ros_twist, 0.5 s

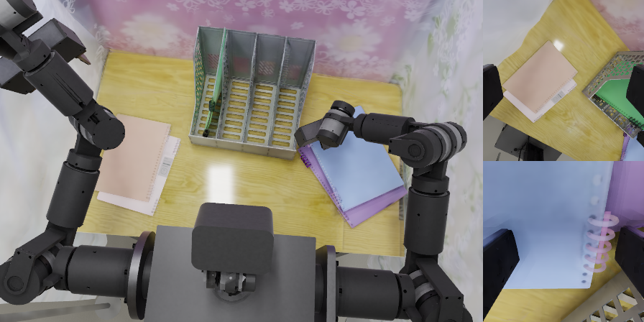R 462 -212 21, 12 6 -99, -46 89 0, 66. L 414 402 430, 30 -3 -95, 61 -76 22, 86. Camera -12 -12 1239, 30 2 -95, 8 -100 1

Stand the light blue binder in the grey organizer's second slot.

right_twist: {linear: {x: 0.001, y: 0.001, z: 0.001}, angular: {x: 0.01, y: 0.00, z: -0.01}}
right_gripper: {position: 0.000}
left_twist: {linear: {x: 0.000, y: 0.000, z: 0.000}, angular: {x: 0.00, y: 0.00, z: 0.00}}
left_gripper: {position: 0.086}
